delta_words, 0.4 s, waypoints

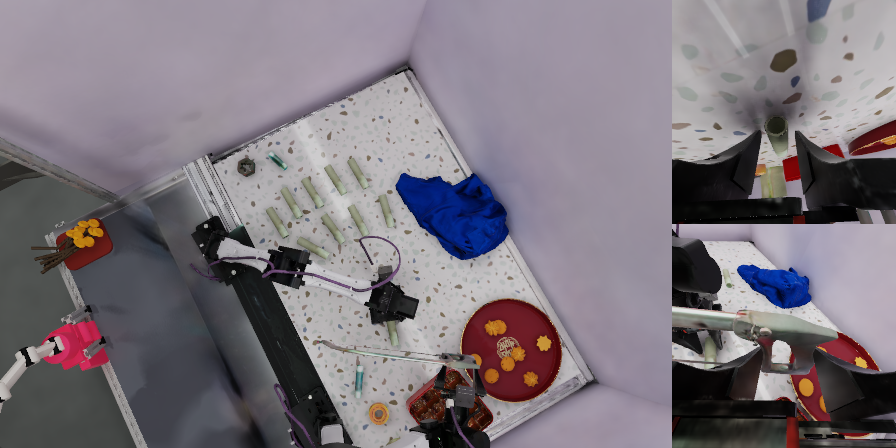R 326 1240 -168, 16 11 98, 97 -22 -13, 70. L 164 1416 -61, 18 97 -13, 97 -16 16, 47. Camera 1434, 0 99 16, 100 0 0

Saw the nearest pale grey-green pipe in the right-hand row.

R tipaway 0 close 40 L right 1 up 1 tipaway 0 close 4
